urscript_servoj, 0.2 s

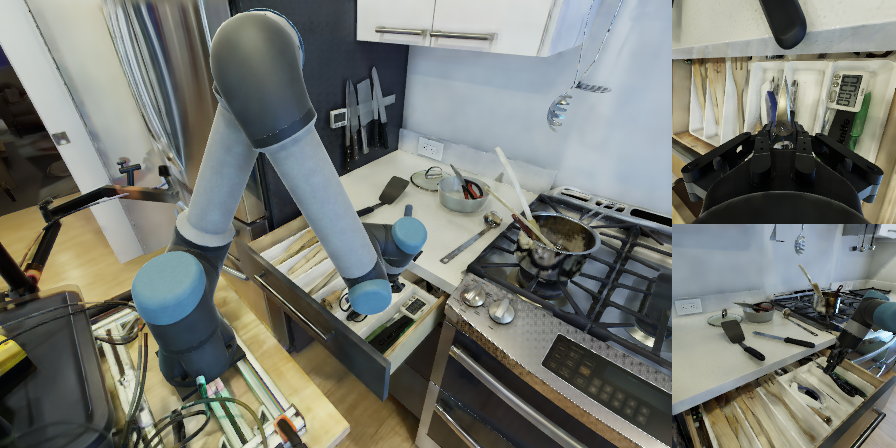R joints -220 -62 130 -148 -66 -49, 464 -86 -37, 14 41 -90, 15 -91 -39, 31. Camera -62 -504 641, 55 60 -58, 72 -69 -3
servoj([-3.8414, -1.0796, 2.2622, -2.5856, -1.1553, -0.8531])
rq_move(163)

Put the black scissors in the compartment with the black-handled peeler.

servoj([-3.8352, -1.0385, 2.2493, -2.6167, -1.1541, -0.8465])
rq_move(254)
